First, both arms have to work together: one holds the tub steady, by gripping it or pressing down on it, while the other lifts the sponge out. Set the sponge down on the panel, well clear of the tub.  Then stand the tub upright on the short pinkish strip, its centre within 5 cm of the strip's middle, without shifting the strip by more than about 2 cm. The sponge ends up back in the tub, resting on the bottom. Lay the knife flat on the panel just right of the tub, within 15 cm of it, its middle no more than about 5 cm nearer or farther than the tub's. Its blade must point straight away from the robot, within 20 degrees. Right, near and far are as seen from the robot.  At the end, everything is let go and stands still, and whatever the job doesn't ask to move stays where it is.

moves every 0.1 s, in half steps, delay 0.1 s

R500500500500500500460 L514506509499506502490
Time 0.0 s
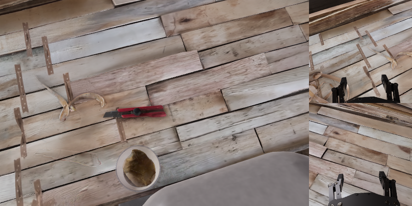C573 R604640341453559565580498560072e633642230 L394644288509559580599501488073e423645179

R500500500500500500460 L525514519499512504490
R500500500500500500462 L553526536499524510494
R500500500500500500481e518476485 L574536551498534514500e473470498
R483506493500496500492e518472478 L593546557497542516500e461458502
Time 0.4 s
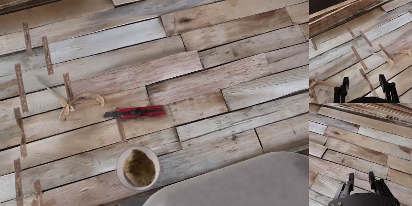C573 R604640341452559565580498560027e633642229 L401647293516560579597506476064e421644180

R474516483498492499500 L600558556494544517500
R436520471499482504500 L607558554495548515500
R410528460496474505500 L609552552496550518500
R390536452496468507500e506486477 L609552546498550520500
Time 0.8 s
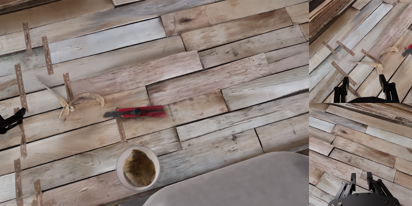C573 R595643337447559560574499567023e634639226 L422658305532564569583516447064e413637184

R384538448496468507500e509482480 L611550540500552521500
R384542443496468505500 L614550531500556521500
R379538444496466507500 L616548525501560523500
R379538446495466509500 L616544510502568526500
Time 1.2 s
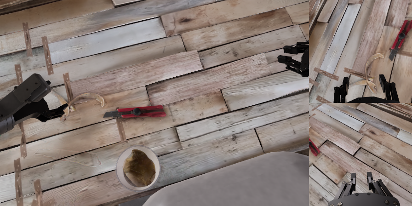C573 R575650328434559547559502581023e634638223 L442667312545570556558525423064e406632196

R381536447498466508500 L621538502504572527500
R379534446498466508500 L612530484508574528500
R381534447496466507500 L602526470508576528500e501494574
R381534447496468507500 L584520454507574530500e497480566
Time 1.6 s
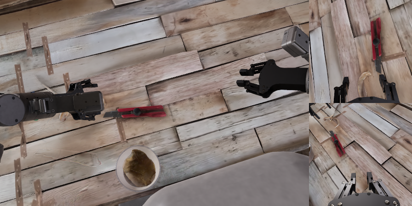C573 R548659315421556525535507593023e635639229 L467677310553580530500535406064e407635215

R383534447496468507500 L571516443507574532500
R381534447496466507500 L562512432507576532500
R382534449498468508500 L555508427507574532500
R382532449497468510500 L539508420509574539500
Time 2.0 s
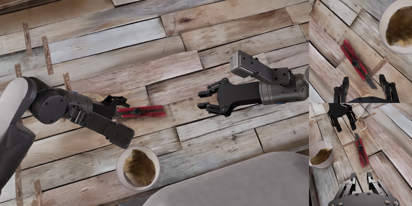C573 R528666305416554506514511598023e633642240 L480681299545589509451533419064e406632226

R380530448495468509500 L529506417508574540500e491394579
R383530452495468509500 L521504414509572539500
R385528452495470509500 L516504417511568537500
R404524460496476507500 L511506426511558531500
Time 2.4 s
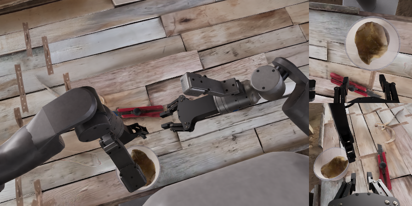C573 R502675293416550482487513598023e620652255 L487683280518598496409516463064e406612242

R417518465496480507500 L508506437510550526500
R442512477496486505500 L504504455507534517500e528448545
R459508485496490505500 L504502470505524512500
R478502495 L500500487502512507500
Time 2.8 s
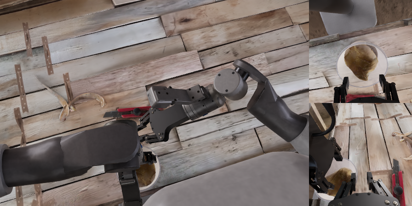C573 R488679286418548469472513595023e609657262 L489684269502600499400502493064e410601253

R492500499 L502500494e506488508
R497498501
hold
hold
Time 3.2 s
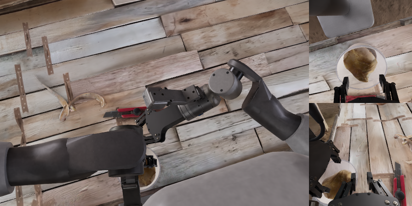C573 R486679286418547468470513595023e607657264 L489684268500600499400500496064e412599255

hold
hold
hold
hold
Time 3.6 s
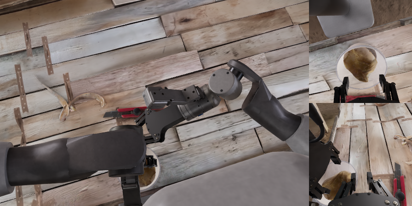C573 R486679286417546468471514595023e607657263 L489684268500600499400500496064e412599255

hold
hold
R495508496 L501512496
R490514491 L502524494
R483522480 L503538490
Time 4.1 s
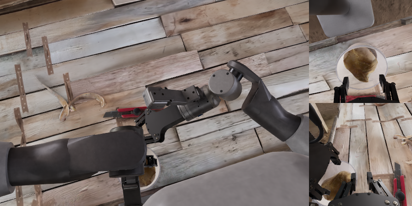C573 R485680286417546468472514595023e607657263 L489685268500600500400500496064e413599256

R481526475 L502544492e517486520
R483528474 L501540492e518474523
R488526479 L493532502
R492524485 L495528503
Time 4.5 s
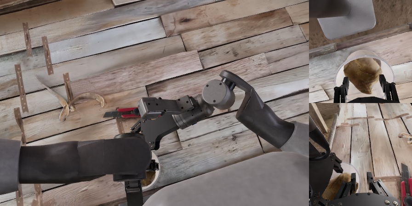C573 R482685282417546468471514595023e605659261 L490693267500600499400500496064e415598259

R495524490 L498528499e514486515
R498522493 L499526497e519478519
R500520494 L495522503
R499512496 L497514501
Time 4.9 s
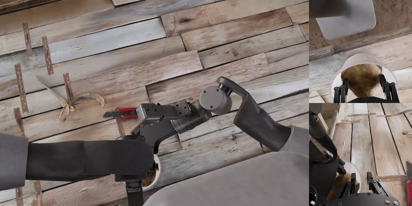C573 R482690280417546468471514595023e605660259 L490698267500600499400500497064e418596261

R499504497 L497506501
L498504499
L498504499
L498504499
L498504499
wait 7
R500500500500500500477
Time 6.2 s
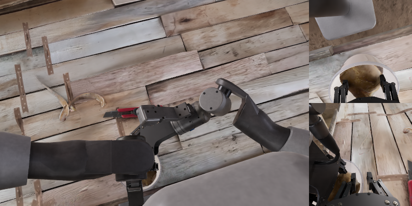C573 R482691280417546468471514595023e605660259 L490699267500600500400500496063e418596262

R500500500500500500477
R500500500500500500489
hold
hold
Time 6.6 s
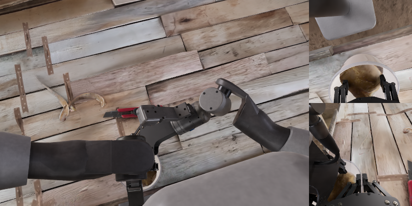C573 R482691280417546468471514595004e605660259 L490699267500600500400500496063e418596262

hold
L498494499
L498486499
L498488499
L499492502e502482501
L500496500e504484501
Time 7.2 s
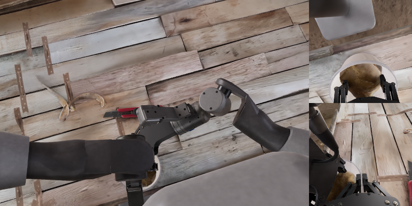C573 R482691280417546468471514595004e605660259 L490698267500600499400500496063e418595262

L499496502
hold
hold
hold
L500478500502500501487
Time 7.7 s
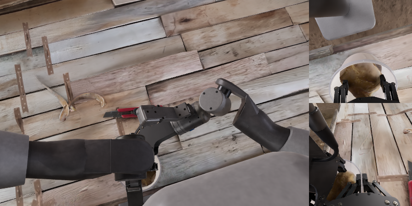C573 R482691280417546468471514595004e605660259 L490697267500600499400500496063e418593262

L500460500500500500487
L501424503501500498490
L501394504503500499494e489418469
L472402527504486499494e472416443
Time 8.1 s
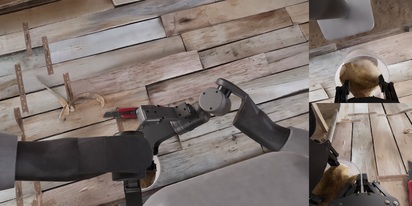C573 R482691280417546468471514595004e605660259 L489689266499600497400499496058e417589260

L438422547506474500494
L403470559504458499504
L385506568504450499500
L381526562500446500500e462508429
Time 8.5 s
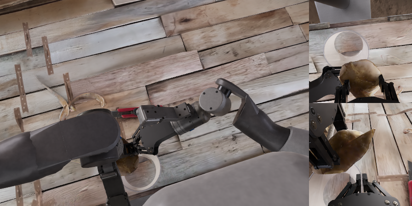C573 R482691280417546468471514595004e605660259 L476675274500600500403500475058e408579244

L388528558498448499500e475506448
L409534548499460502500
L429542536500472500500
L455560521500486500500
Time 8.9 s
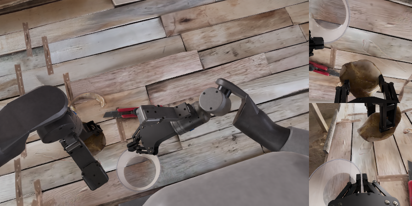C573 R482691280417546468471514595003e605660259 L456681285500600500415500447058e403582234

L470570514
L485566501
L490558499e498540512
L494546498e496538505
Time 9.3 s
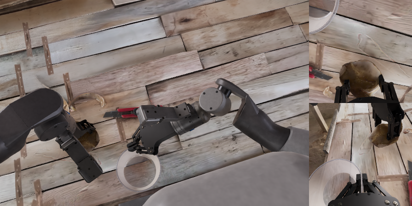C573 R482691280417546468471514595003e605660259 L450693288500600501417500444058e402586236

L499536497
L500520500
L500508500
hold
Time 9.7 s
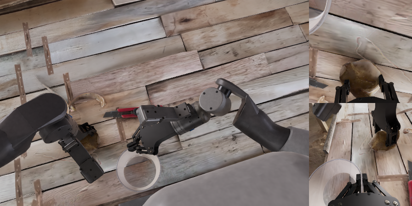C573 R482691280417546468471514595003e605660259 L450699287500600500417500444058e402591237

hold
L499500502500500500516
L499500502500500500516
L500496500500500500511
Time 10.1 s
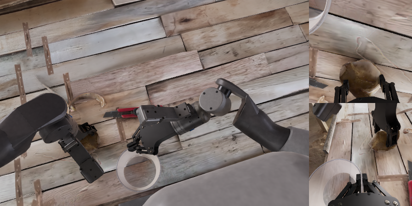C573 R482691280417546468471514595003e605660259 L450699288500600500417500444066e402591237

L500492500
R501482503 L500482500
R503464503 L499474502
R518442523502502501498 L497466503501498498500
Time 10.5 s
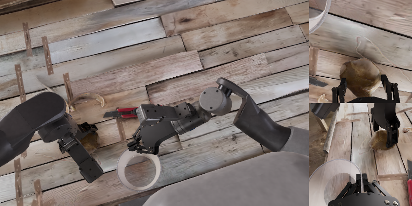C573 R482689280418547468472515595003e605659259 L450697287500600500417499444072e402590237

R532430538501504503498 L495464503
R555454570501510503498 L495470503496486492500
R573482591501514503498 L497478501492476487500
R585498601500516500498 L492480506492470487500
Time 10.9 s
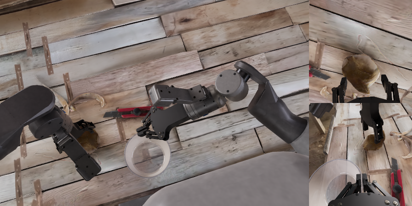C573 R489680288416546471475514596003e609657261 L450692287503600498420501440072e401589234

R586502599500516500498 L492480506492466487500
R583500601500516500498 L489482507492466485500
R585500601500516500498e536466520 L489484507490466484500
R585498601502516501498e534462526 L488484505490466484500
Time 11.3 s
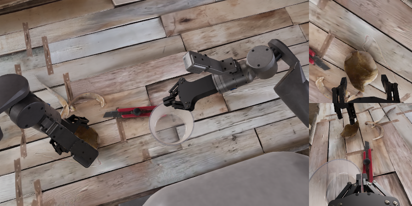C573 R508680311413547482488515598003e617651262 L449688287517598492438504421072e400589230

R586500604503516499498 L488484505492466487500
R583498601500514500498 L489488503492468487500
R580496602499514502498 L491488503492472487500
R570498588501514503498 L491490503491476489500
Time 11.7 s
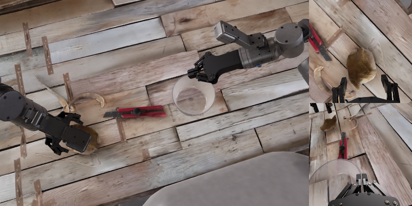C573 R526681331412547492498514599003e622645267 L448685288529595491458504409072e398590226

R558500574501514503498e510472526 L491490503493476489500
R542514553499508502498e508474528 L493492502494480492500
R533528540 L494492500494482492500e499494491
R515532519 L496494501496486492500e500492494
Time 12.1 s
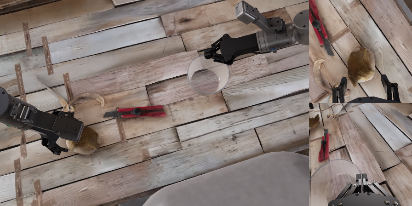C573 R537684345412547499506514599003e623642271 L447683288537592491473501404072e398591224

R503532509 L491494503497488495500
R496528501 L495496503497490497500
R494522498e501492509 L496496501499492497500
R492510498e506488508 L498498499
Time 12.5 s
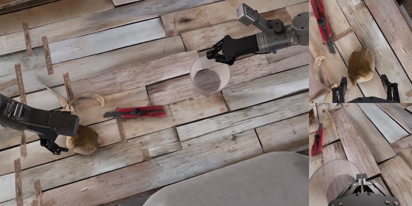C573 R539690347411546499506514599003e621642273 L447682288541591492480500402072e398590223

R499506497
R499502497
R499502496
R499502496
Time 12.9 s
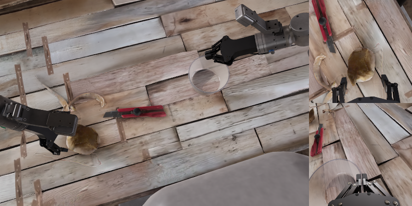C573 R538690347411546499506514599003e621641275 L446682288542591492481500402072e398590222

R499502497
R499502497
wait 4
R499500497500500500540
R499500497500500500540
R502478501500500500540
R507460504502500501523
R491434489503500497511e537464495
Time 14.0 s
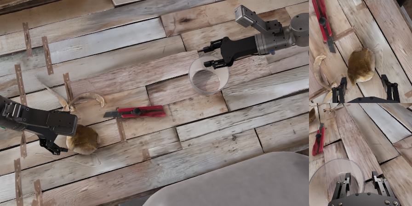C573 R539689346412547498506515599048e622640274 L446682288542590492482500402072e398590222

R472420470505498491500e545456490
R434454437509492484500
R406494419510492482500
R395514403508490482500
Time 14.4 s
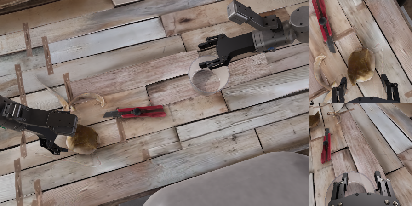C573 R533679342415553500506511599054e628634273 L446682288542590492482500402072e398590222

R392512404508488482500
R393510408508488482500
R394506413509490484500
R408502426509492486500e445542514
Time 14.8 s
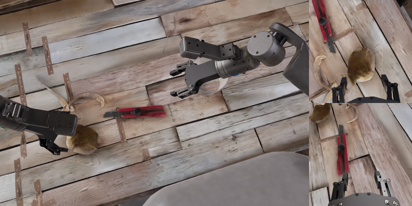C573 R510685321426567498501505600054e623639274 L446682288542590492482500402072e398590222

R422500435506492489500e443538513
R443496456504496495500
R459496470503496497500
R479494487
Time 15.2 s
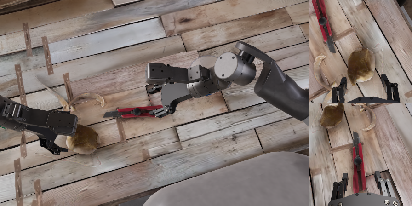C573 R498686311431573497498501600054e614646276 L446682288542590492482500402072e398590222

R490492497
R499494504
R499496502
R499496502
R499496502
R499496502
hold
